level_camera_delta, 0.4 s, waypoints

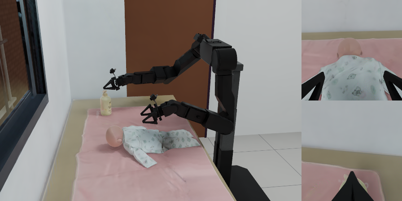R -308 638 1996, -92 32 -24, -25 0 97, 0. L -39 666 1556, -93 34 -12, -12 0 99, 99. Camera 832, 0 34 94, 100 0 0

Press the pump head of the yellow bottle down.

R506535500500501498500
